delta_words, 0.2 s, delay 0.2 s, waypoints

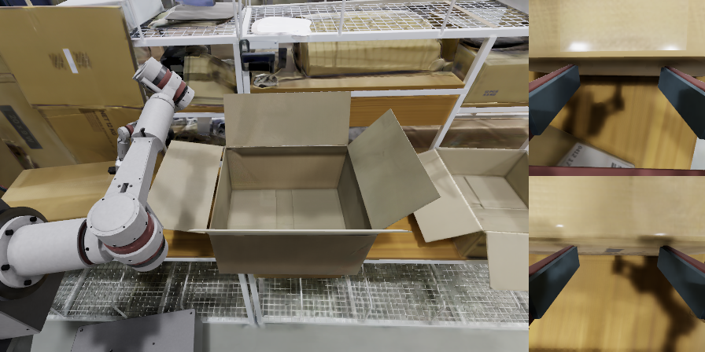R -629 832 794, -39 92 5, -11 -11 99, 74. L -1112 832 741, 36 92 14, 12 11 -99, 73. Base. Head 18 45. Camera 981, -2 70 71, 100 3 0

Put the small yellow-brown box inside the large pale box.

R left 1 down 2 tipright 1 close 1 L right 5 tipaway 0 B500500500 E499500
